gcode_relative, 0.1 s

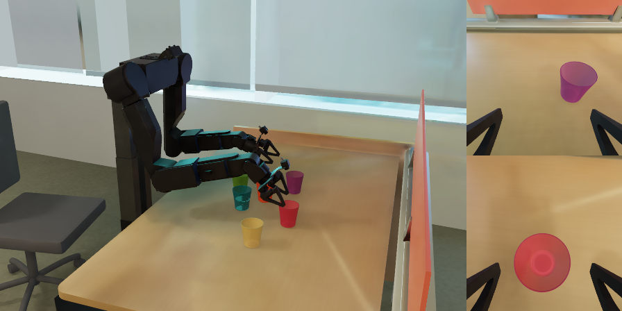R 577 -142 108, 71 8 -70, 12 -99 0, 99. L 442 218 116, 93 -3 -38, -2 -100 2, 99. Camera 933 -1674 836, -32 88 -34, 94 34 0

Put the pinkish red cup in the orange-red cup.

T1 G91 G1 X4.8 Y0.8 Z-8.4 A0.0 B0.1 C0.0 S99.0
